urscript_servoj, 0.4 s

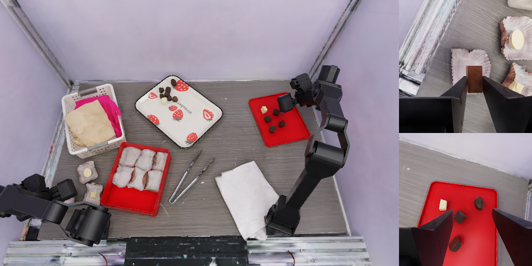R joints -22 112 85 -31 -24 -37, 473 -423 132, 60 20 -78, 36 -93 4, 50. L joints 74 59 35 -57 19 46, 99 450 70, 35 5 -93, 42 -90 11, 16. Camera -115 -48 920, 48 0 -88, -1 -100 0
servoj([-0.3889, 1.9592, 1.4828, -0.5447, -0.4196, -0.6534]) # right
rq_move(107) # right
servoj([1.2868, 1.0221, 0.6052, -0.9974, 0.3262, 0.8082]) # left
rq_move(208) # left

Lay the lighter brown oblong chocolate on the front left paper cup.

servoj([1.2953, 1.0299, 0.5961, -0.9806, 0.3281, 0.8431]) # left
rq_move(225) # left
